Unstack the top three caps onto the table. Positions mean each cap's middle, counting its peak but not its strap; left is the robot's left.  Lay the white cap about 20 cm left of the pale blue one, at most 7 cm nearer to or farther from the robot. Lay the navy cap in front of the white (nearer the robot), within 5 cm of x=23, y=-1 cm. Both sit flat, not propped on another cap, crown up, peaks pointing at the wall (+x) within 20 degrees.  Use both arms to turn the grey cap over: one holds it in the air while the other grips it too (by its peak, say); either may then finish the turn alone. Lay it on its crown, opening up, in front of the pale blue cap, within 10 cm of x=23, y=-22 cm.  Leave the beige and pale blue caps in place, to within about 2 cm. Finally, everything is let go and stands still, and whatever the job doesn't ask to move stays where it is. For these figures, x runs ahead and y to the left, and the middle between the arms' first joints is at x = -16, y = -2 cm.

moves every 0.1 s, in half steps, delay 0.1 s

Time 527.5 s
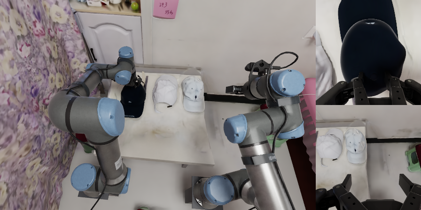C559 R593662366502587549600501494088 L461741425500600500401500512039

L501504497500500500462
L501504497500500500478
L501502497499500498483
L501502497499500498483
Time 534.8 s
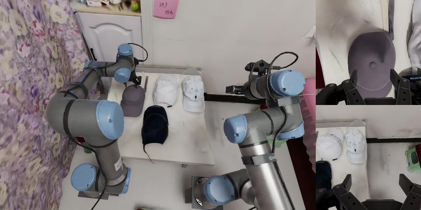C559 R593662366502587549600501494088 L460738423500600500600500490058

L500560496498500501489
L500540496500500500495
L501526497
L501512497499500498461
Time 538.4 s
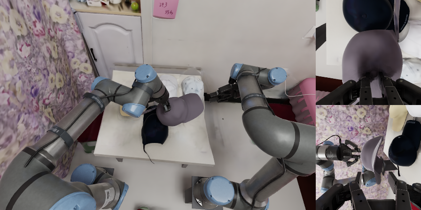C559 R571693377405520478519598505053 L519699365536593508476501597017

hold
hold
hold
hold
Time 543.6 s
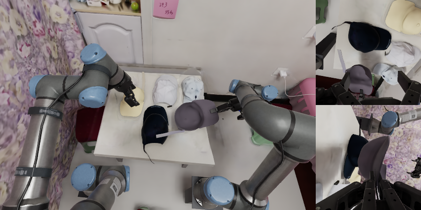C559 R580726373405519477486403479007 L479673362536593508474501597088

R504626500472506493494
R502604499490502498494
R502586499
R500550500
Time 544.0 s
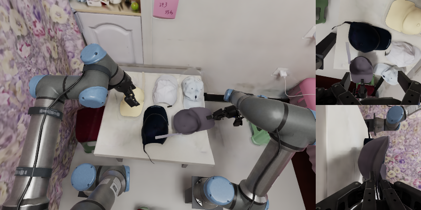C559 R581747373405519477482402496007 L479673362536593508475501597088

R500530500
R500510500500500500538
R502506499500500500538
R500502500500500500538
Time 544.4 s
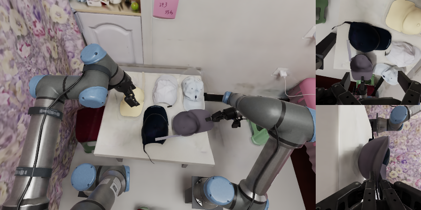C559 R581752373405519477482402496013 L479673362536593508475501597088

R500502500500500500525
R500502500500500500511
hold
hold
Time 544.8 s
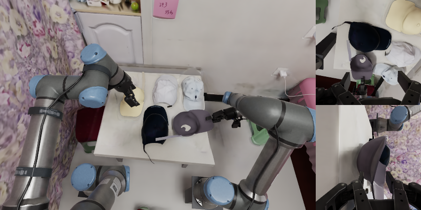C559 R581752373405519477482402495044 L479673362536593508475501597088

R515498504500500500506
R528496507500500500506
R558484515500500500519
R573474519500500500514
R580452520500502500530
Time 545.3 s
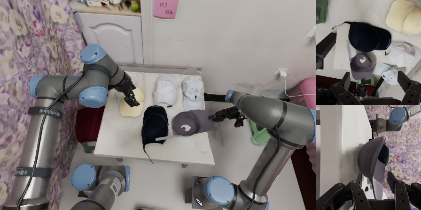C559 R587751375405519476482402496056 L479673362536593508475501597088

R574436516500502500519
R560420514500500500525
R550412512502500499512
R532428507502500499507
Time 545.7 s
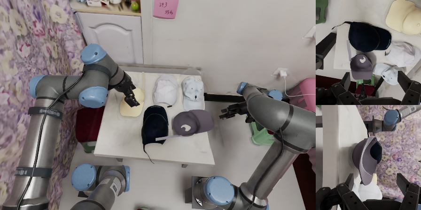C559 R600739378405518477482402496084 L479673362536593508475501597088

R525448506
R512476503
R507488501
R502496499
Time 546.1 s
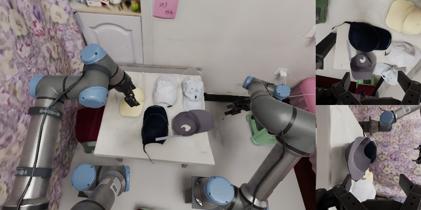C559 R604731379405519477482402496088 L479673362536593508475501597088

R502496499
hold
hold
hold
hold
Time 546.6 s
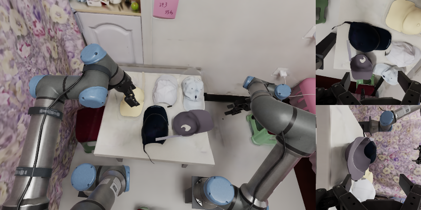C559 R604731378405519477482402496088 L479673362536593508475501597088

hold
hold
hold
hold
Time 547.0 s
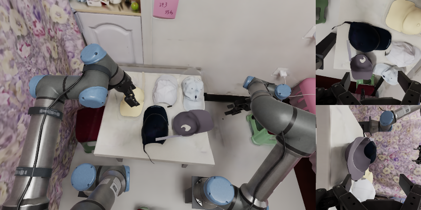C559 R604731378405519477482402495088 L479673362536593508475501597088

hold
hold
hold
hold
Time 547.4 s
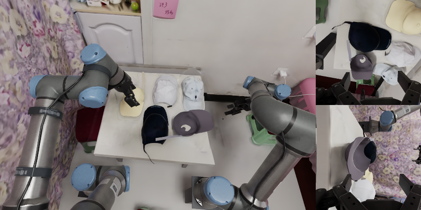C559 R604731378405519477482402495088 L479673362536593508475501597088

hold
hold
hold
hold
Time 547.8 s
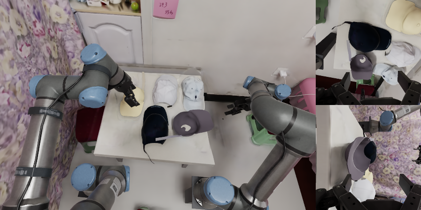C559 R604731378405519477482402495088 L479673362536593508475501597088

done
